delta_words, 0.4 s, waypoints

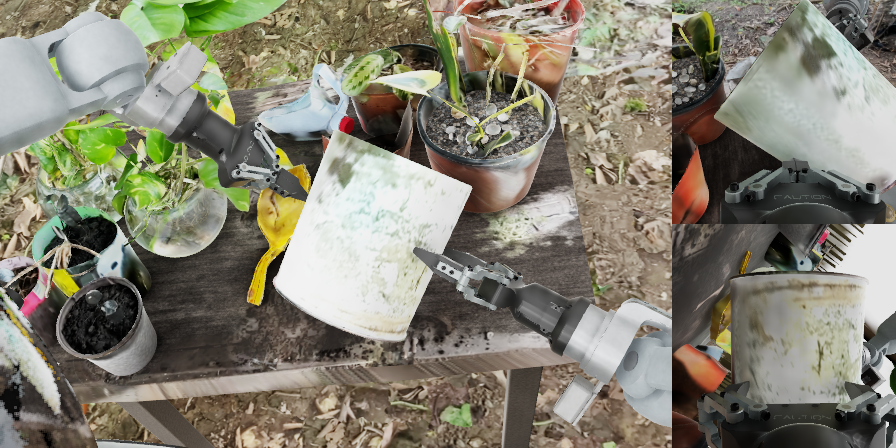R -7 681 449, -80 -9 59, -29 -81 -52, 101. L -154 671 537, 64 75 -18, -26 0 -97, 0. Camera 867, -14 80 59, 99 17 0

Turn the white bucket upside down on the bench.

R right 4 away 11 tipaway 13 ccw 5 tipright 12 L right 19 up 1 near 4 cw 2 tipright 1
